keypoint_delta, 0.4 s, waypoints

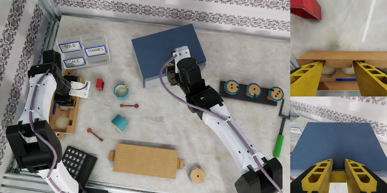R 110 793 318, -21 64 74, 96 0 28, 25. L -294 907 237, 9 100 -2, -8 -1 -100, 64. Camera 946, 0 97 24, 100 0 0

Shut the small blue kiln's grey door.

R498497506504504496496504494 L500500500500500505500500496
